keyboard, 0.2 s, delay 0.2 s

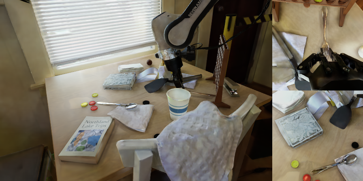R 186 405 729, 30 95 -7, -26 1 -96, 26. Camera 439, -4 48 88, 100 8 0

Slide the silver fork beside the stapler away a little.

> x26
